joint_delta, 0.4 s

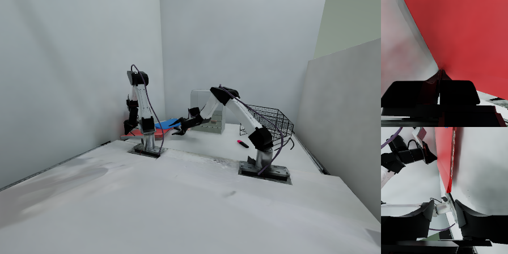R joints 54 140 87 30 -38 75, 203 259 71, -14 94 -32, 4 -32 -95, 56. L joints 58 107 58 -28 -11 58, 151 614 19, -3 29 -96, -6 -95 -29, 0. Camera -700 -224 399, 89 34 -29, 36 -93 0

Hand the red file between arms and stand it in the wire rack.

R512561594448560512483
